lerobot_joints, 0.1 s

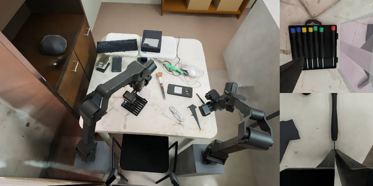R joints -17 89 43 -29 -15 -43, 290 -353 14, 32 18 -93, 47 -88 -1, 0. L joints -39 115 101 -71 -8 -95, 327 71 105, 15 6 -99, 82 -57 9, 86. Camera -116 45 866, 50 1 -87, 3 -100 0
{"right_j1.pos": -17.4, "right_j2.pos": 88.9, "right_j3.pos": 43.4, "right_j4.pos": -29.5, "right_j5.pos": -15.4, "right_j6.pos": -43.0, "right_grip.pos": 0, "left_j1.pos": -39.4, "left_j2.pos": 115.2, "left_j3.pos": 100.6, "left_j4.pos": -70.8, "left_j5.pos": -8.3, "left_j6.pos": -94.8, "left_grip.pos": 100}

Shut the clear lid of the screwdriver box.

{"right_j1.pos": -17.4, "right_j2.pos": 88.9, "right_j3.pos": 43.4, "right_j4.pos": -29.4, "right_j5.pos": -15.4, "right_j6.pos": -43.0, "right_grip.pos": 0, "left_j1.pos": -39.4, "left_j2.pos": 115.2, "left_j3.pos": 100.5, "left_j4.pos": -70.7, "left_j5.pos": -8.3, "left_j6.pos": -94.8, "left_grip.pos": 100}
